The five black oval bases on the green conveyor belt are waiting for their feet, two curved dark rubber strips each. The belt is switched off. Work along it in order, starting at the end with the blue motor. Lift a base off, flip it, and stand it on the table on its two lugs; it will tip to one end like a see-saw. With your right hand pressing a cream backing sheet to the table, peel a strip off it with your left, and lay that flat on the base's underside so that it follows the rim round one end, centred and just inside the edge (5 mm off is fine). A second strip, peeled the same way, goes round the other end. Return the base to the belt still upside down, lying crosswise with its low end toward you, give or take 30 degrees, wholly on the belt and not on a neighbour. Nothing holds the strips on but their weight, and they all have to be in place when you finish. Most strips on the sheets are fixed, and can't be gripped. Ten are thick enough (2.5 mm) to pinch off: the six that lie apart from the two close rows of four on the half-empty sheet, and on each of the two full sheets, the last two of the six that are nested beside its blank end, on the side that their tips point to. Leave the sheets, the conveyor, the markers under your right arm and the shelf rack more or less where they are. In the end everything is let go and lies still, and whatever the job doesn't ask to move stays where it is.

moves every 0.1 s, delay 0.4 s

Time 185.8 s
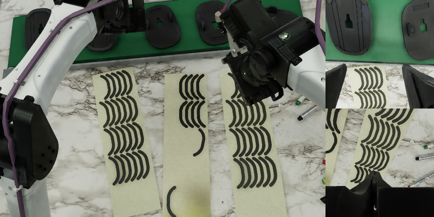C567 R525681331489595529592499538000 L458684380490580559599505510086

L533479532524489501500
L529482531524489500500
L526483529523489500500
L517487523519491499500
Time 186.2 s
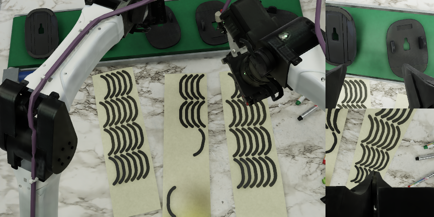C567 R525681331489595529592499538000 L467685387482571568598507519086

L510487517515492498500
L505486512513494497500
L503488509511495498500
L501493505508496499500
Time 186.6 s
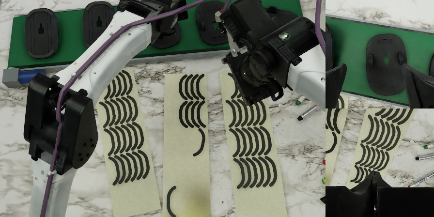C567 R525681331489595529592499538000 L476689394476561576597507525086

L502493504506496499500
L502493503506497499500
L502494503506497499500
L501496502505497499500
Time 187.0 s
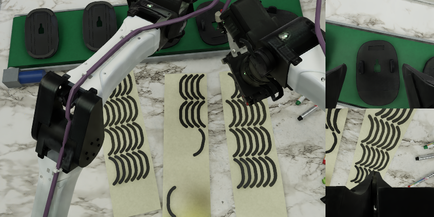C567 R525681331489595529592499538000 L478691396475555579596504527086

L501494502505497499500
L502491502505497499500
L502490502505497499500
L502488502505497499500
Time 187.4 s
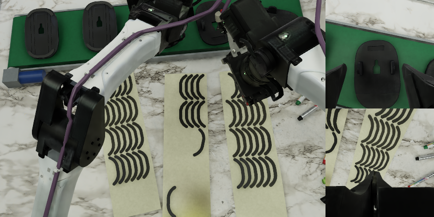C567 R525681331489595529592499538000 L478694397474555580596504528086

L501488502505497499500
L501488501504497499500
L501489500504497500500
L501489501504497500500
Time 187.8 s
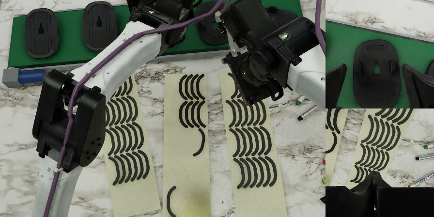C567 R525681331489595529592499538000 L478695397475554580596504528086

L500489501503498500500
L501490501
L502491501
L502492501
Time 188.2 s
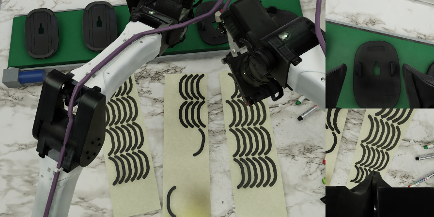C567 R525681331489595529592499538000 L478694397473553580595503530086

L502492501
L502492501
L502492501
L501492501
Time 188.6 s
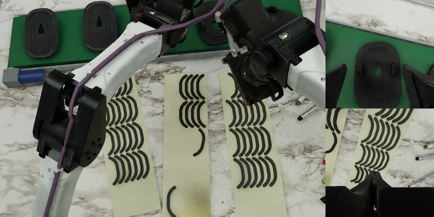C567 R525681331489595529592499538000 L477694397472552581595503531086

L501493501
L500495500
L500496500
L500496500
L500496500
L500496500
L500497500
L500498499
L500498499
hold
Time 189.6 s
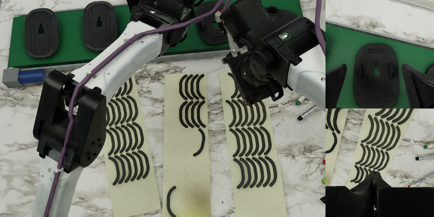C567 R525681331489595529592499538000 L478693398472551581595502531086

hold
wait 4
L500503499
L500503499
L500507499500500499500
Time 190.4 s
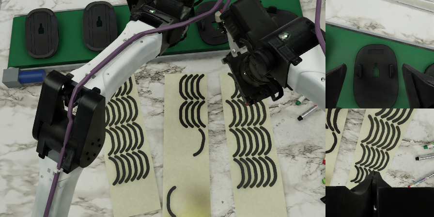C567 R525681331489595529592499538000 L478692398472551582595502531086

L501511498
L501514498
L502517499501500498500
L503516501502500498500
L503515502502500498500
L504511502503500498500
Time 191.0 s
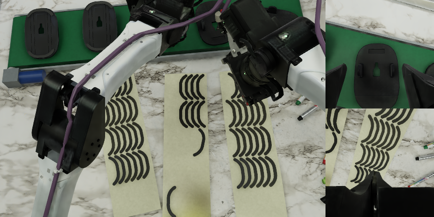C567 R525681331489595529592499538000 L478692397472551581595503531086

L504512502502500498500
L503515502
L502515502
L502516502
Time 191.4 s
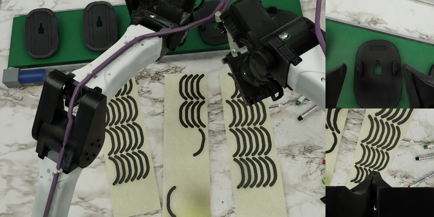C567 R525681331489595529592499538000 L477695397472551581595503531086

L501517501
L501516501
L501516500
L501515500
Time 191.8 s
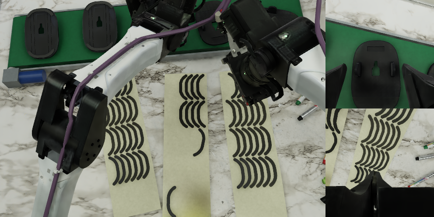C567 R525681331489595529592499538000 L478696397472550582595501531086

L501515500
L501514500
L501512501
L501511500
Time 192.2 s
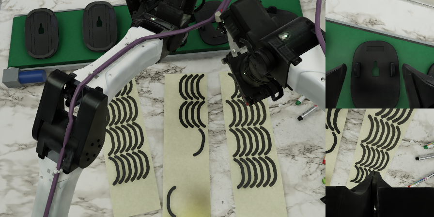C567 R525681331489595529592499538000 L478696397473550582595501531086

L500510500
L500511499
L500511499
L500509499
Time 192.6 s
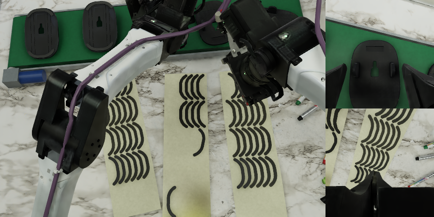C567 R525681331489595529592499538000 L478697397473550583595500531086

L500505499
hold
L500498499
L500497499
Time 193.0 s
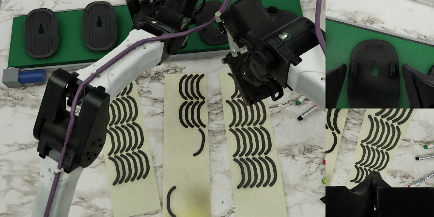C567 R525681331489595529592499538000 L478699397473550582595500531086

L500498499
L500497500
L500498500
L500498500
L499498500
L500498500
L500498500
R500500500500500500540 L499497500500500500464
R500500500500500500540 L499498500500500500464
R500500500500500500540 L499497500500500500472
R500500500500500500540 L499497500501500500486
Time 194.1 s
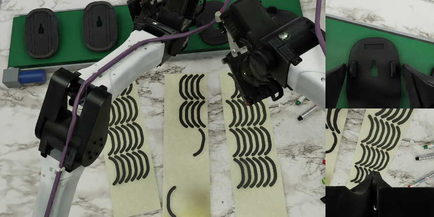C567 R525681331489595529592499538000 L478700397473551582595500531086

R498498499502502503540 L499488500501500500486
R496497498503504505533 L499479500501500500486
R493495497504506509511 L499464500
R490491497506508512505 L499449500
